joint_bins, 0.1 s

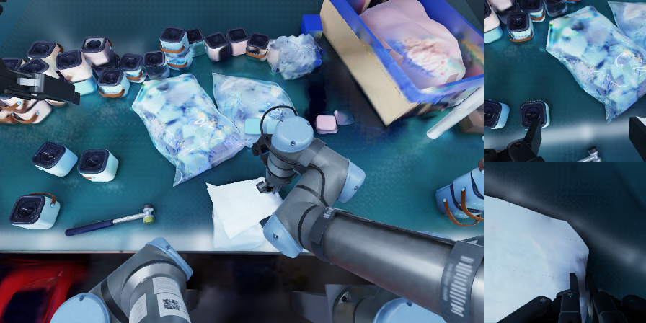R joints -39 -92 -135 -42 90 22, 340 -90 38, -1 0 -100, 47 -88 -1, 9. L joints -47 -53 -111 -86 70 44, 368 340 415, 47 -3 -88, -9 -100 -1, 82. Camera 80 5 747, 44 1 -90, 1 -100 0

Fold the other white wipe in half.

126 138 134 113 128 126 0 116 132 121 126 132 143 218
